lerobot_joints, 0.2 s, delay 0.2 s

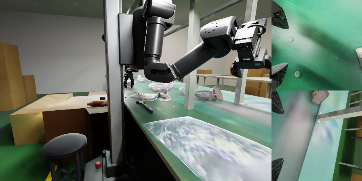R joints 4 -6 -46 -130 32 46 93, 378 -437 210, 75 32 -58, 39 -92 0, 92. L joints 99 43 52 -124 -5 18 -42, 22 546 38, 0 0 -100, -87 -49 0, 74. Camera -282 -860 264, 26 95 -18, 96 -26 -1
{"right_j1.pos": 3.9, "right_j2.pos": -6.4, "right_j3.pos": -46.3, "right_j4.pos": -129.6, "right_j5.pos": 31.6, "right_j6.pos": 46.3, "right_j7.pos": 92.5, "right_grip.pos": 100, "left_j1.pos": 99.3, "left_j2.pos": 43.4, "left_j3.pos": 51.6, "left_j4.pos": -124.2, "left_j5.pos": -4.9, "left_j6.pos": 17.7, "left_j7.pos": -42.3, "left_grip.pos": 80}

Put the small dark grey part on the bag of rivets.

{"right_j1.pos": 3.9, "right_j2.pos": -6.4, "right_j3.pos": -46.3, "right_j4.pos": -129.6, "right_j5.pos": 31.6, "right_j6.pos": 46.3, "right_j7.pos": 92.5, "right_grip.pos": 100, "left_j1.pos": 100.8, "left_j2.pos": 40.6, "left_j3.pos": 49.0, "left_j4.pos": -127.1, "left_j5.pos": -6.6, "left_j6.pos": 18.3, "left_j7.pos": -39.7, "left_grip.pos": 59}
